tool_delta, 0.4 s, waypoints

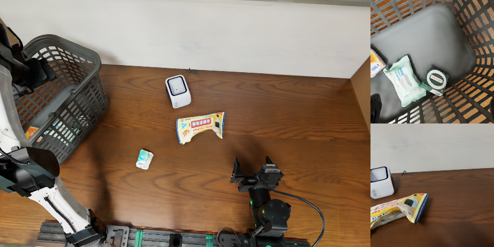R 215 662 227, -4 8 100, 100 8 4, 98. L -444 544 431, -14 89 43, 84 -12 53, 86. Camera 847, 1 88 48, 100 -1 0

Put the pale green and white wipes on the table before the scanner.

R500500500 L453431601526476461499
